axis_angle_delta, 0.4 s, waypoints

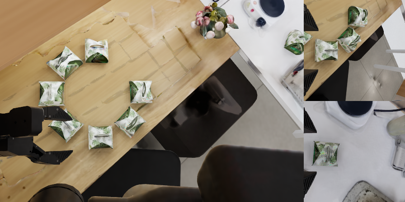R 544 -542 135, 38 -11 -92, -28 -96 0, 70. L 151 237 158, 9 -67 -74, -99 -13 0, 70. Camera 112 215 841, 20 -25 -95, 6 -96 27

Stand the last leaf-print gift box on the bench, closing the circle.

right position: 3.0 -1.1 -7.6; rotation: -0.60 0.50 0.63 0.4; gripper: 7.0
left position: 0.0 0.0 0.0; rotation: -0.24 -0.90 0.36 0.1; gripper: 7.0
